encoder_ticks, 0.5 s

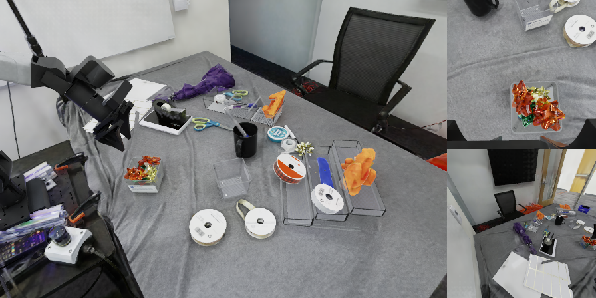R joints -9 87 61 -34 16 27, 332 -80 157, 43 -35 -83, -65 -76 -2, 50. Camera 269 -727 623, 40 63 -67, 81 -58 -6
1945,3039,2747,1657,2230,2360,50

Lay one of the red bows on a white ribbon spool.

1938,3050,2730,1660,2236,2368,50
